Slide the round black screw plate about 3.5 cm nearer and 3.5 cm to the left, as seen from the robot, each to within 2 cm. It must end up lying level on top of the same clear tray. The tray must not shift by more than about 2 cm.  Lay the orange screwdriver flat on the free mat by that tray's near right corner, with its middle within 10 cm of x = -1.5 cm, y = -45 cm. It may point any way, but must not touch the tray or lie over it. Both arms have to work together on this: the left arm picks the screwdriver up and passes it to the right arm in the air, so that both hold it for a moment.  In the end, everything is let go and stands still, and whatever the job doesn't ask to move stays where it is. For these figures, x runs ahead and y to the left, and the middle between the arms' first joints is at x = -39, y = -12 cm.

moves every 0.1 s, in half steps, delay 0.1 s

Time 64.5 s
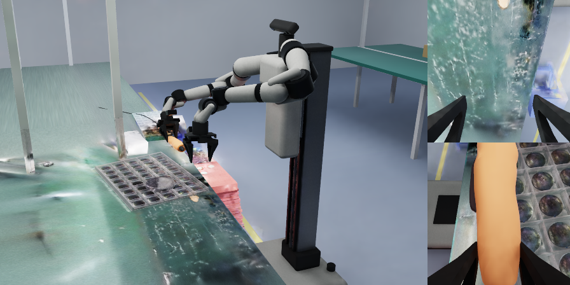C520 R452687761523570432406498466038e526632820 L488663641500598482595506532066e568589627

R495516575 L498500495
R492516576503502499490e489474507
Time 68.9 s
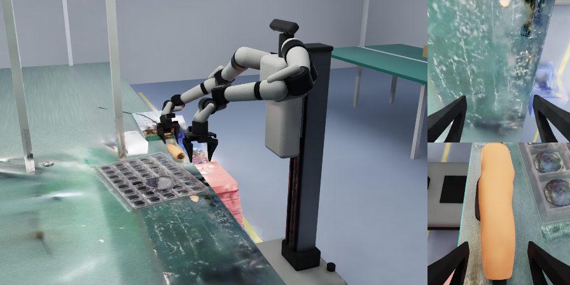C520 R449696788524570432406499465058e514621815 L487662640499598482595506532066e567587628

R505446504
R505446504
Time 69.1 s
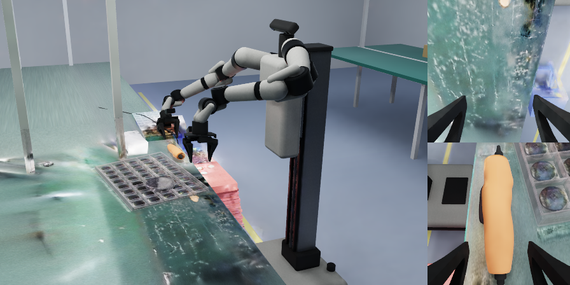C520 R450690788524570432406499465058e515616818 L487662640499598482595506532066e567587628

R506450502
R504450501
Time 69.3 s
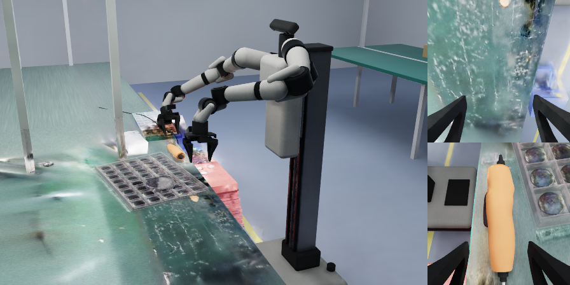C520 R450686788525570433406500465058e516611820 L487662640499598482595506532066e567587628

R500470500
R498490499
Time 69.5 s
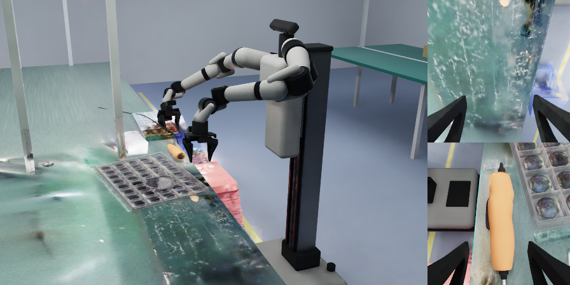C520 R450681789524570433406499465058e517608821 L487662640499598482595506532066e567587628

hold
R503504497
